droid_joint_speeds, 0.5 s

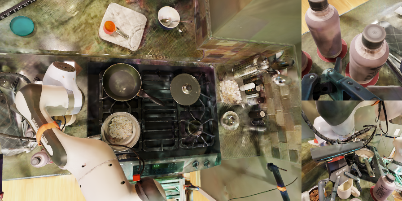R joints 45 36 -13 -79 52 90 55, 420 530 137, -63 44 -64, 57 82 1, 90. Camera 444 216 929, 13 -23 -96, -1 -97 23

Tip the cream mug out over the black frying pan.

[-0.05, -0.01, -0.09, 0.23, -0.34, -0.16, -0.21, 0.45]
